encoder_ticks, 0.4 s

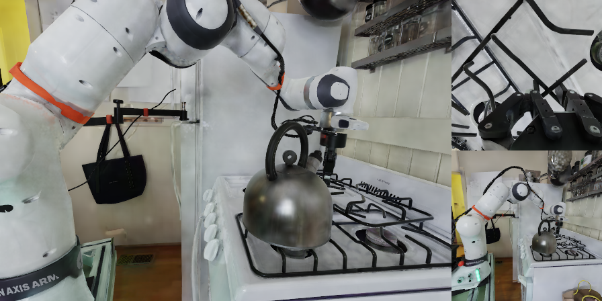R joints 6 39 -4 -76 2 111 53, 718 35 92, -5 0 -100, 78 62 -4, 31. Camera 159 -394 290, 41 90 -17, 91 -41 3
2115,2493,1999,1184,2075,3316,2648,31

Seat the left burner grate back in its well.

2137,2406,2042,1070,2049,3380,2520,0
